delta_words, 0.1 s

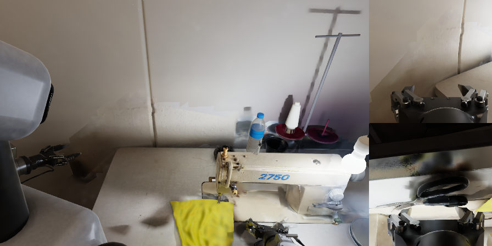R 285 766 479, 14 57 81, -99 0 17, 88. L -467 646 728, 58 28 77, 80 -3 -59, 88. Camera 779, 0 57 82, 100 0 0

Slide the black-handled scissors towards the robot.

R left 1 down 5 near 6 tipnear 1
